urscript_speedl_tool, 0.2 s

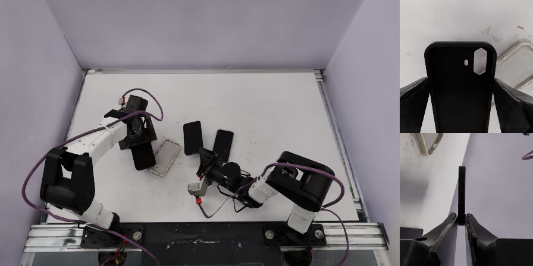R -3 862 436, -75 24 61, -24 -97 8, 8. L -234 876 486, -14 91 39, 94 0 33, 75. Camera 966, -1 86 52, 100 1 0

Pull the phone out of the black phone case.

speedl(in_tool([-0.002, 0.002, -0.002, -0.01, 0.00, -0.01]), a=5) # right
rq_move(255) # right
speedl(in_tool([0.016, 0.026, 0.038, -0.29, 0.00, 0.63]), a=5) # left
rq_move(151) # left
